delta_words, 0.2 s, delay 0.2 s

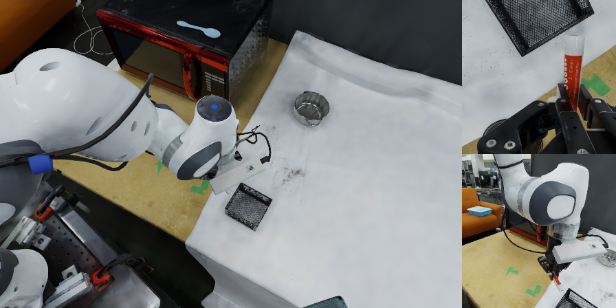R -27 832 348, 1 100 0, -88 0 -47, 16. Camera 943, 0 89 45, 100 0 0

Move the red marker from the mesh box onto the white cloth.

R left 58 down 5 away 20 ccw 33 close 16
